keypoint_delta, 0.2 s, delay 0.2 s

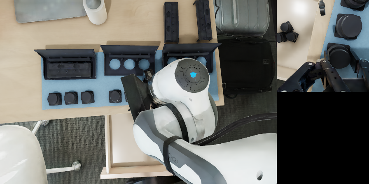R 62 766 47, -17 98 -5, -30 0 95, 40. Camera 793, 4 100 7, 100 -4 0

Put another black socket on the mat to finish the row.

R501500500504500484494500517
